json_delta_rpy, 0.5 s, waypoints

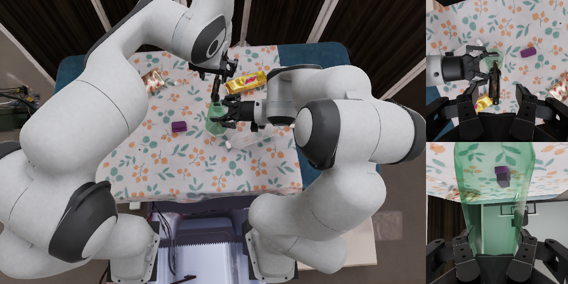R 446 -56 162, 18 94 -30, -98 20 4, 56. L 447 -49 383, 1 0 -100, 23 97 1, 53. Camera -31 -43 1077, 36 0 -93, -2 -100 -1

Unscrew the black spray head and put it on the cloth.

{"right": {"position": {"x": 12.5, "y": 6.3, "z": -0.5}, "rotation": {"roll": 2.2, "pitch": -2.4, "yaw": -1.1}, "grip": 0.19}, "left": {"position": {"x": 9.2, "y": -4.8, "z": -6.8}, "rotation": {"roll": -0.5, "pitch": 0.4, "yaw": -1.4}, "grip": 0.63}}
